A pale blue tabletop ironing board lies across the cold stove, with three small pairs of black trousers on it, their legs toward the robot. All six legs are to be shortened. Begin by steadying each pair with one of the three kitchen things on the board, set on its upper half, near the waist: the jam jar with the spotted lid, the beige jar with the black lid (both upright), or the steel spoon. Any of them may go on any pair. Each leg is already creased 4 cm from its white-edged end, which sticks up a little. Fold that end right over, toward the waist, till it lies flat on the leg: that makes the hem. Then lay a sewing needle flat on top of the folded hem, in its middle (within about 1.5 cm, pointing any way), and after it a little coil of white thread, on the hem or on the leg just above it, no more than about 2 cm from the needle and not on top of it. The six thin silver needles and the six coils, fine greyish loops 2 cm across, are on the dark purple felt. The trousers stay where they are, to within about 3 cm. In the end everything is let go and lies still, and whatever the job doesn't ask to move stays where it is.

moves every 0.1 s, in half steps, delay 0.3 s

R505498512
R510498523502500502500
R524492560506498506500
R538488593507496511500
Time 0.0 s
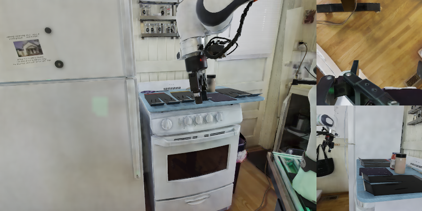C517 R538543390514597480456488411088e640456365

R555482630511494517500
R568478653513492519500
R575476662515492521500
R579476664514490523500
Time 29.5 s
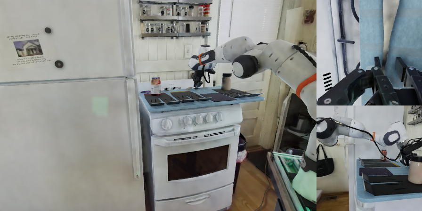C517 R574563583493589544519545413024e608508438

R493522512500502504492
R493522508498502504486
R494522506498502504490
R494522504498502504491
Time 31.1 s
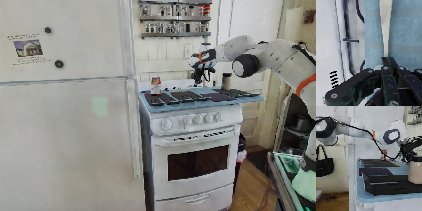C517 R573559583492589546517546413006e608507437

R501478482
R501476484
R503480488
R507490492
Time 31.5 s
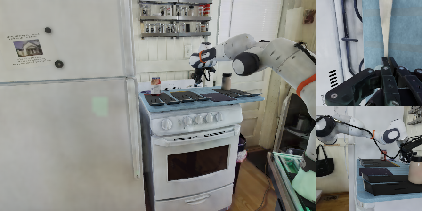C517 R573558582491589545517546413006e608505436

R506498498
R504506502
R502506504
R500504506
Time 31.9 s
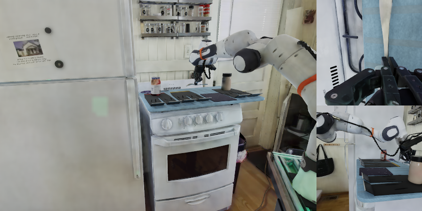C517 R574555580491589544517545412006e608502435

R498502506
R498500506
R498500506
R500500506
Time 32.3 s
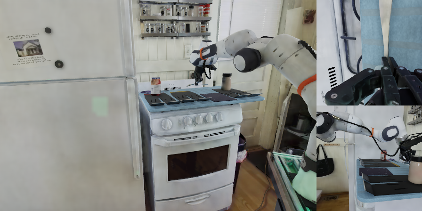C517 R574556580492590544517544412006e608501434

R499500508
R499500508
R494496502502504500495
R490490495502506500495
R475478478502516500495
R462466463502524502495
R442466434500544502495
R430470409500558502495
R421482388498574502495
R420494374496582504495
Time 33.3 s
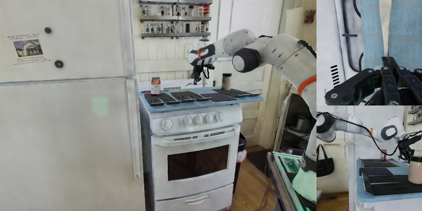C517 R570554578495589545512546412005e605501432

R425500371496586504495
R430502375498588504495
R440504388500584504495
R445506402500580502495
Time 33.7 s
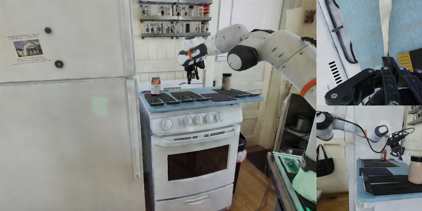C517 R556551565510589545483546413005e595497424

R459524431502564500495
R469542458504550498495
R487554483504534496495
R500556498502522496495
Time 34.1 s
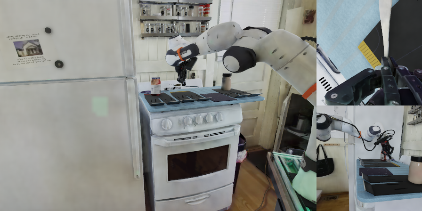C517 R543551544526590535447544427005e586498417

R506546504502512498495
R508534505502508498495
R506524504502506500495
R504520504
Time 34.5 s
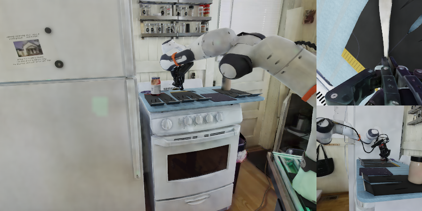C517 R541560541532589532439545434005e583502417

R504516504
R504514502
R504514502
R504514502
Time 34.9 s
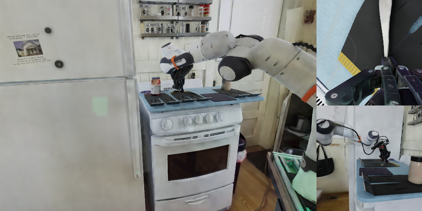C517 R541562542532589532439546435005e582504418

R504514502
R504514502
R504512500
R504512500
R504512500
R504512498
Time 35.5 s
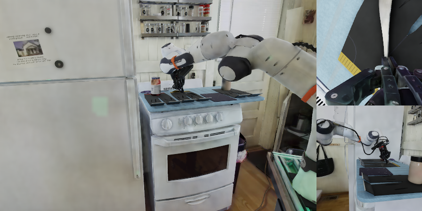C517 R541562542532589533438546436005e582504418

R502512498
R502512498
R502512498
R502512498
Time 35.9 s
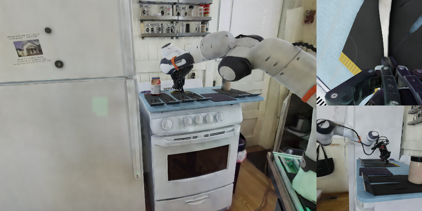C517 R541562542533589533438547437005e582504417

R502512498
R502512498
R502506498498500502519
R502500498498500502519
R502498498498500502518
R498490498498500502509
R489480489
R485468485
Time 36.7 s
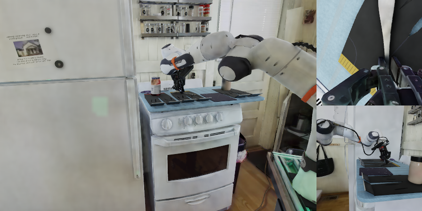C517 R542563543533588533438547437024e582504417

R474440470
R463410457
R453406425491510509507
R449410398487520515507
R445434362478532525516
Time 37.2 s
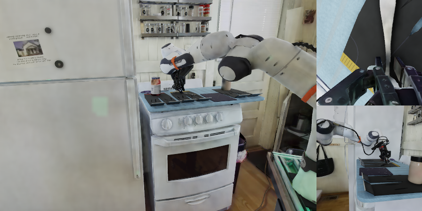C517 R541561542533588533438547437024e582503417

R439458335474542532511
R436476315471548540520
R439486301469550544511
R442488290469550546522
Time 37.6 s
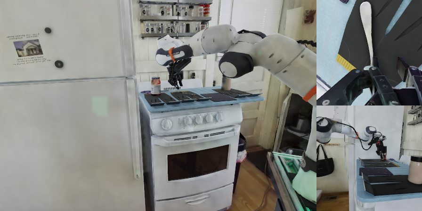C517 R533551527530592525427539444042e582498412

R445488284471548548513
R443488284477542545523
R445490282479534539515
R448492294482522531521
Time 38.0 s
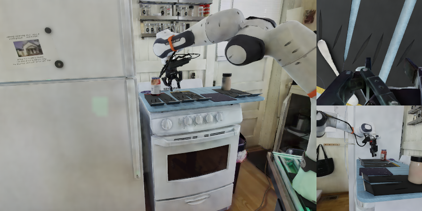C517 R523551504518598510409520463061e584486401

R453494310486512523515
R470490356489506515509
R483488395493502510500
R498482438495500508500
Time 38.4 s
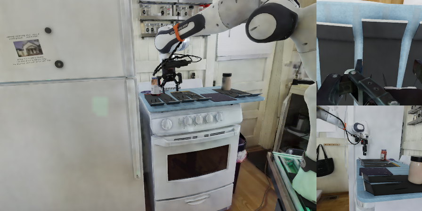C517 R513552477505600503403505476086e591474388

R504480466498500506500
R505478482498500506500
R505476488
R501474488
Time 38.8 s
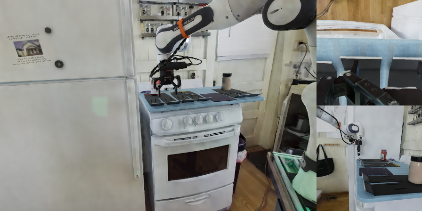C517 R511554466503600501403503478088e595469383

R501474488
R501476488
R503484490
R502492494
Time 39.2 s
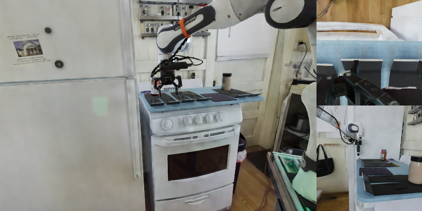C517 R511553465502600501402502478088e597468383

hold
R502504502
R502506504
R500504504
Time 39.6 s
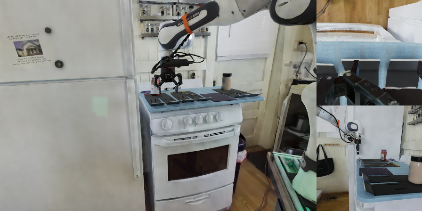C517 R511550464499600500403500477088e599467383

R500502504
R498502504
R498502504
R498502504
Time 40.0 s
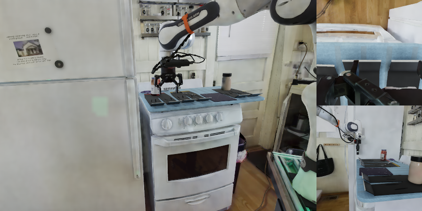C517 R512551464500600500403500478088e599467383

R498502504
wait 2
R498498502
R498496502
R498496502
hold
R498510496
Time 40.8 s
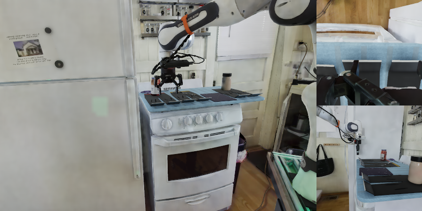C517 R512551464500600500403500478088e599467383

R499524488
R497552480
R496578472
R496590478
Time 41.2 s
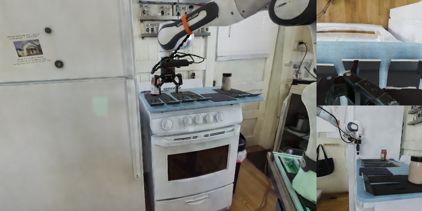C517 R511551464500600500403501477088e599467383

R495590484
R497572488
R495554490500502506500
R495532490499502508500
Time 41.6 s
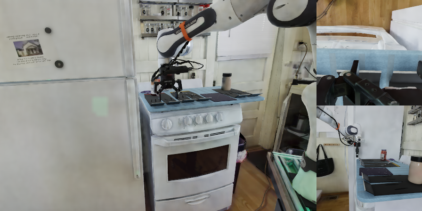C517 R511560462503600500403503477088e597468383

R493516489497502508500
R492504499497502508500
R489498509497502508500
R486488525497500508500
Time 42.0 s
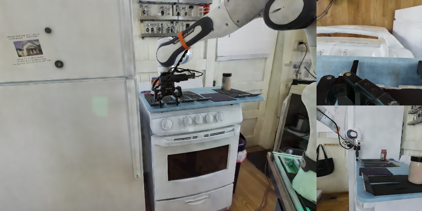C517 R512568462504600501403504477088e594469383

R481478537497500508500
R479476545498498506500
R477478549498498506500
R474488554498498504500
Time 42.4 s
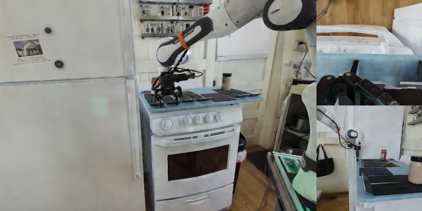C517 R511567465503600501402503478088e594470384

R474498558496498504500
R474504554496496504500
R472504552496496504500
R478474533
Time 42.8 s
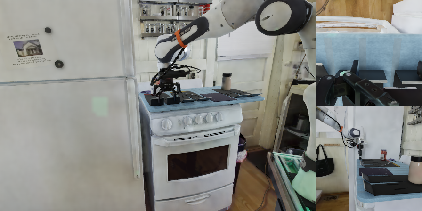C517 R510563473502600501402502479088e591473387

R483442515
R512426501498498504500
R543420493498498506500
R599442489
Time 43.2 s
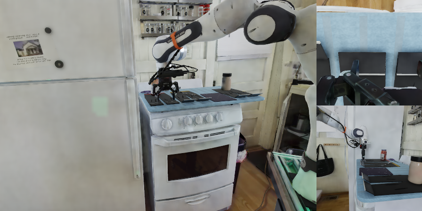C517 R509563479503600501402503479088e588476391

R647460484
R684478473496500504500
R697490463496500506500
R684496454497498510500
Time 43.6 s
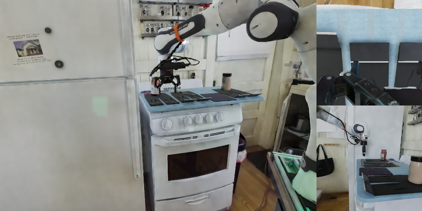C517 R514553481503600501402503479088e592474391

R666502449497496512500
R622506446497494512500
R586508450497494512500
R543510459499492512500
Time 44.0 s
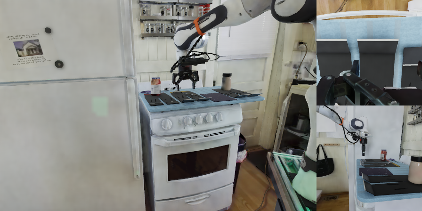C517 R541550483506600501402506483088e608464387

R518512469499494510500
R504512476501494508500
R499512482502494506500
R497512484502494506500
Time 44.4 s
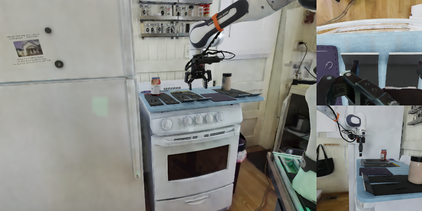C517 R555549479503600499402503483088e622459384

R497510484502494506500
R499508486500496506500
R503504490
R504500494
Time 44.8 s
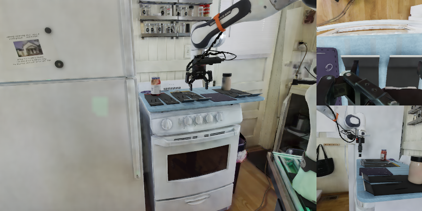C517 R555550478502600500402502482088e624459383

hold
hold
hold
R498500504
